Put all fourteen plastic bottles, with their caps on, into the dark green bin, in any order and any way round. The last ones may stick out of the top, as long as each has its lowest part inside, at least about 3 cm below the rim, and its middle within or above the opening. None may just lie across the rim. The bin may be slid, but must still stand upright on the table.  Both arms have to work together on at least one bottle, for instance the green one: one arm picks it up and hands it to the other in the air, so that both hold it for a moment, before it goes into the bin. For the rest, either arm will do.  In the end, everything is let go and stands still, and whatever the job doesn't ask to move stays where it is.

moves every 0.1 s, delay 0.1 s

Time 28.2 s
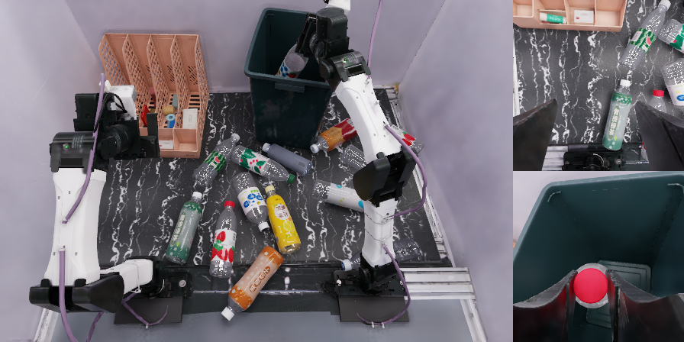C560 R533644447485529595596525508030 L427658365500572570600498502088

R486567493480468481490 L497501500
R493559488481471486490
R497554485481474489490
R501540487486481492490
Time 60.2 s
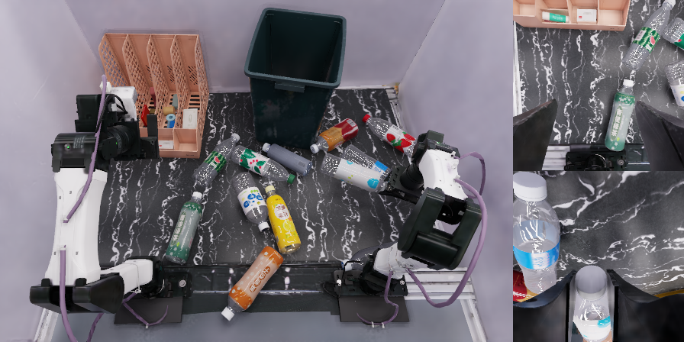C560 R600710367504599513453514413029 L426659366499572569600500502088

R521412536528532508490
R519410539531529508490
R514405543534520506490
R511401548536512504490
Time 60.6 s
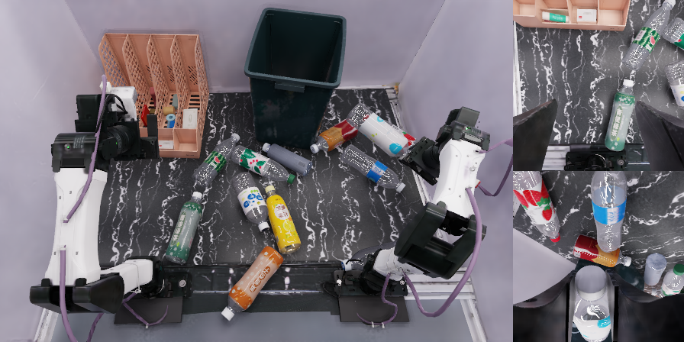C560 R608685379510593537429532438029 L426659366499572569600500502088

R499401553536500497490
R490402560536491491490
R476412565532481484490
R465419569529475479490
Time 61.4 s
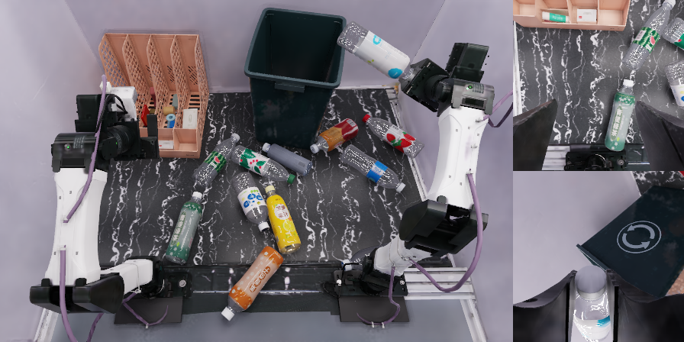C560 R596640413510558581453574452029 L426659366499572569600500502088

R449425560532480460490
R447427558533482458490
R447440552529483452490
R449451546527484447490
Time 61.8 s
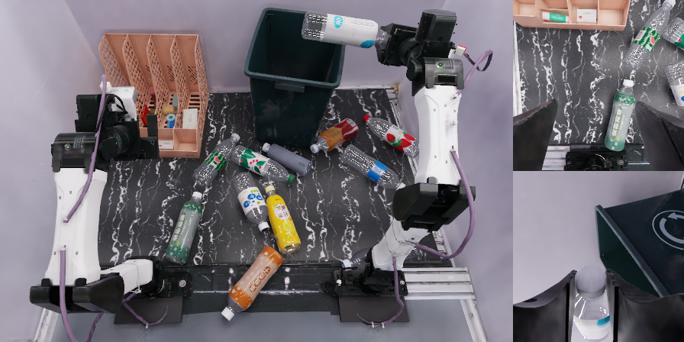C560 R578626432504535593491593465029 L426659366499572569600500502088

R453468538522485443490
R457482532518486441490
R457495527514485441490
R454505524511484442490
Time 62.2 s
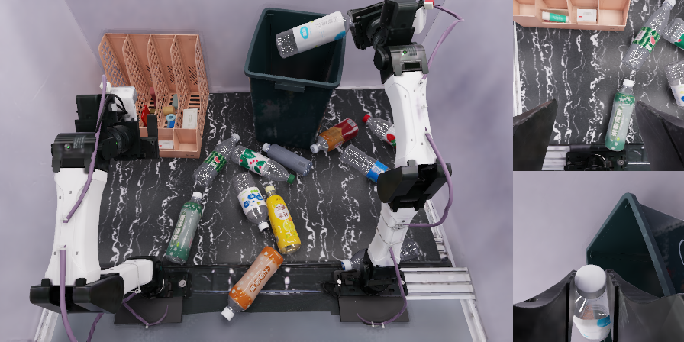C560 R561624445499521598541589481029 L426659366499572569600500502088

R451520520507482445490
R449531518504480448490
R456542515500480454490
R463547515497480460490
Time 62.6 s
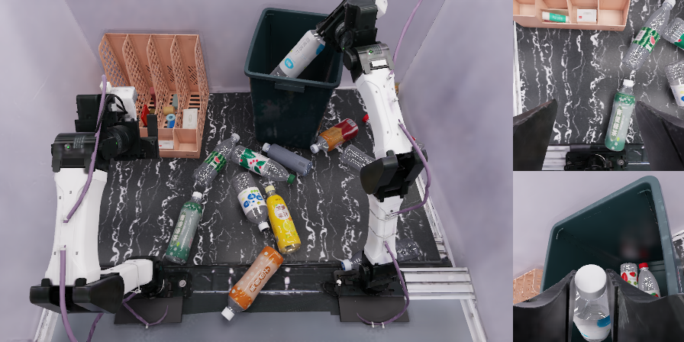C560 R545636451490524596580560493029 L426659366499572569600500502088

R476551511494482467490
R483551509493483473490
R492552505491484478490
R496548505491485482490
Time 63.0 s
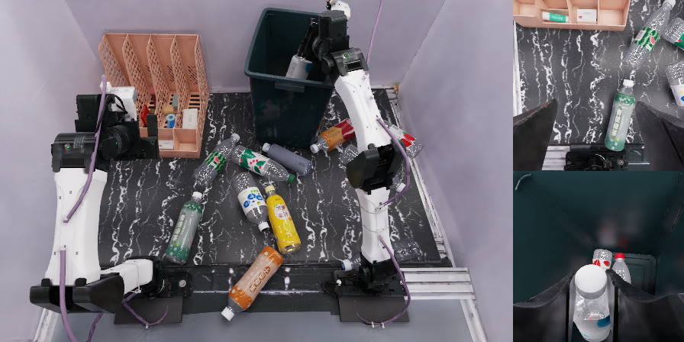C560 R537656455484539591595532502029 L426659366499572569600500502088

R497537505494487487490
R499527506496490491490
R500508504500493495490
R501494503503495497490
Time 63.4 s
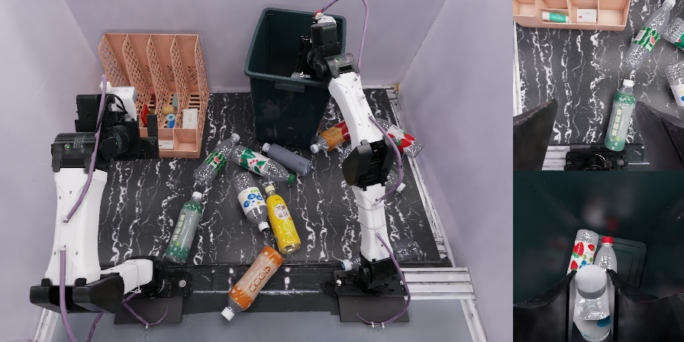C560 R536671455482551584598521508029 L426659366499572569600500502088

R500487502504495499540
R499485502505495500540
R499486503505496500540
R499488504505496500512
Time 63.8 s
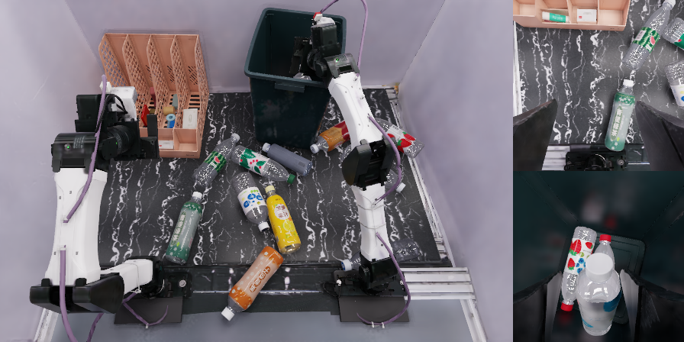C560 R536672455482552583598519509066 L426659366499572569600500502088

R500488504505497500507
R500488504505498500505
R500489503504499501500
R499492501
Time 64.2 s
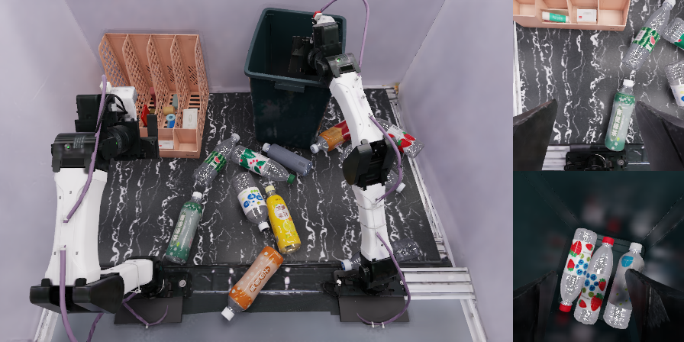C560 R536671456480550584598519512076 L426659366499572569600500502088

R499494500
R500495499
R500496498
R500497498
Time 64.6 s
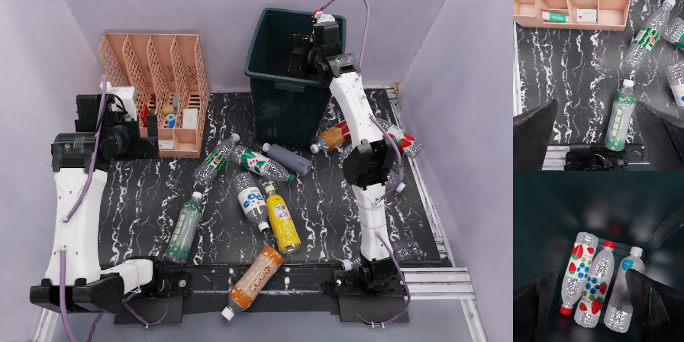C560 R536670457479549585597519513076 L426659366499572569600500502088

R500497498
R501497498
R501497498
R500497498
R500497498
R500497498
R500497498
R500497498
R501498498
R499490496501501501500
R498483494502501502500
R495470488505502504500
R492457484507503505500
R490446477509503506500
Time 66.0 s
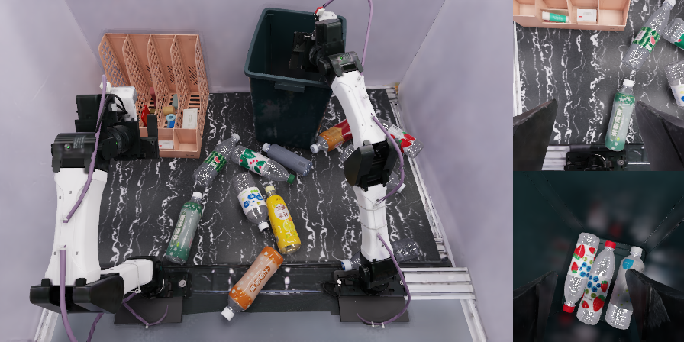C560 R537666455479547586597520512076 L426659366499572569600500502088

R488438475511503507500
R484441466509502507513
R484446459506502507513
R481458443500502507509
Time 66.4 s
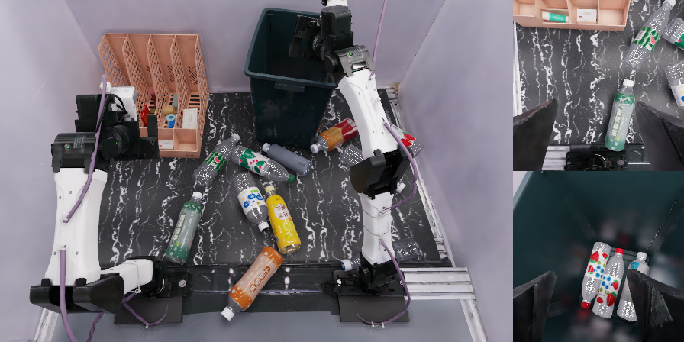C560 R534644445478535591596526513084 L426659366499572569600500502088

R479467429495501508500
R476490414486500510500
R475505407480500512500
R475531409471501513500
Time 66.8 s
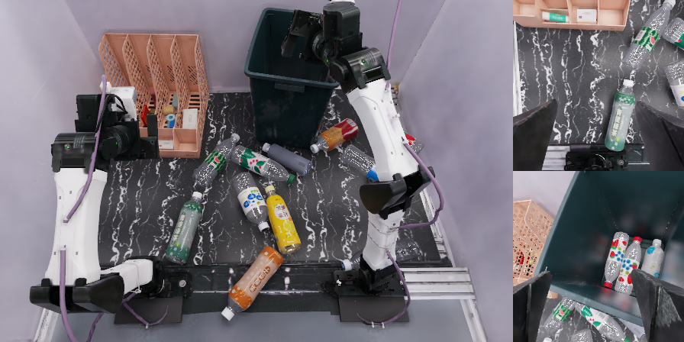C560 R527628421473533590593534515089 L426659366499572569600500502088

R475550414465502514500
R476572423460504512500
R477586428456505509500
R477588429455507508500
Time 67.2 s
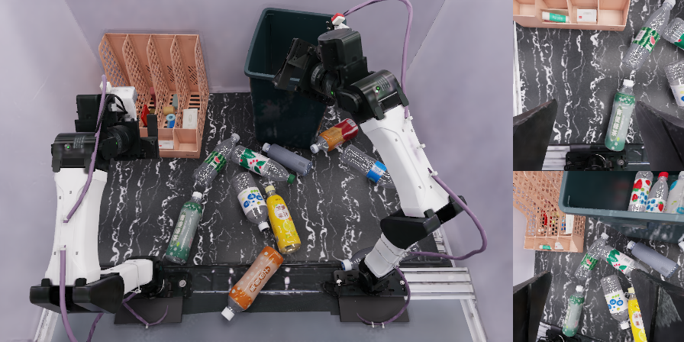C560 R521635392466551579587550505089 L426659366499572569600500502088

R477584429456508507500
R479582426456509505500
R481579425457511503500
R483578424457512501500
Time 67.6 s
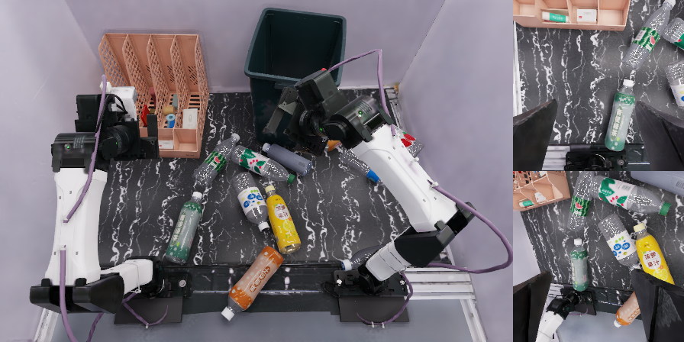C560 R516657369465576555583552481089 L426659366499572569600500502088

R485577423458513498500
R487578423459515495500
R489577423460515493500
R491577423462516490500
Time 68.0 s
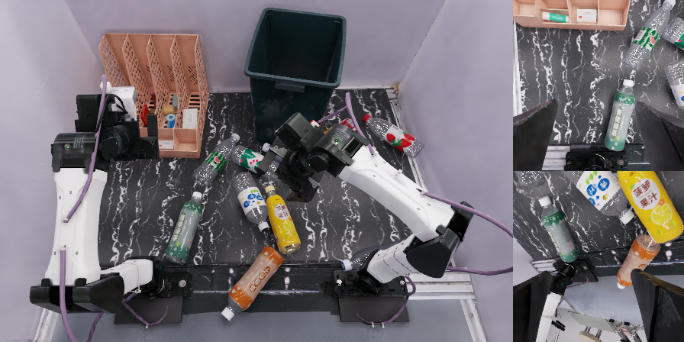C560 R511677345470591527581540457089 L426659366499572569600500502088

R492577424464516488500
R494574435471513488500
R495572446477510489500
R500561465484507490500
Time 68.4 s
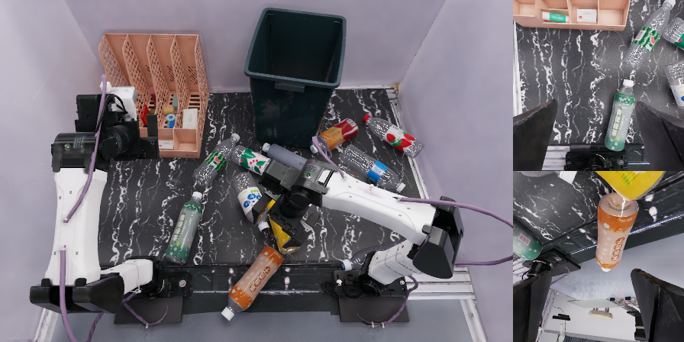C560 R511698323481598501579516441089 L426659366499572569600500502088

R504550477489504490500
R503534488493502492500
R503524492494501493500
R503519494495501493500
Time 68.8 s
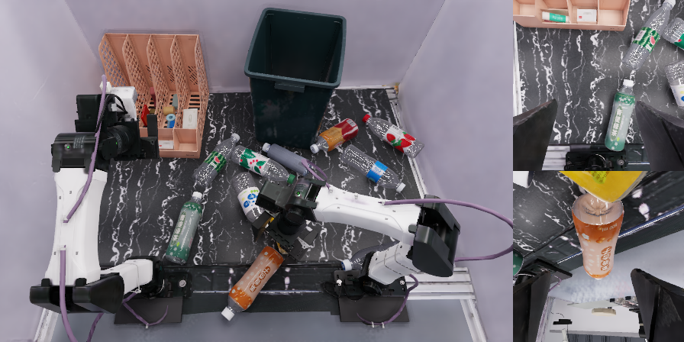C560 R511708317484599494577509437089 L426659366499572569600500502088

R505518493494501492500
R507518493494500492500
R508518492494500491500
R508516493495500492500
